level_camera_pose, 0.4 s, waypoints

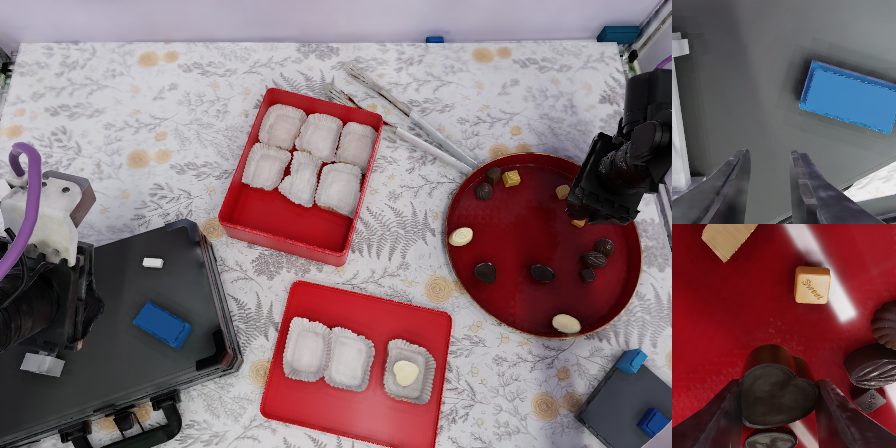R 371 681 275, 15 96 23, 88 -3 -47, 33. L -260 526 106, 11 85 52, 97 1 -22, 17. Camera 755, 1 94 34, 100 -1 0
R593670319515596523588497453033 L435631276511585552597501478017

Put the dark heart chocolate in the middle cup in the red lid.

R563668301498596528600500507022
